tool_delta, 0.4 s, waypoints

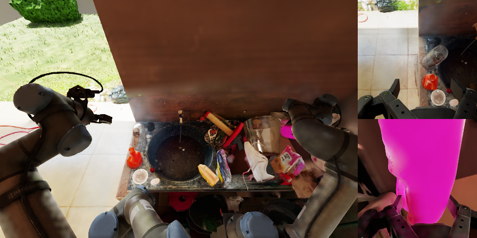R 802 843 618, -4 100 6, -29 4 -96, 79. L -360 491 411, -2 87 48, 100 2 0, 88. Camera 911, -1 75 66, 100 1 0

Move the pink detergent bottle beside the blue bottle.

R546510399495513478460
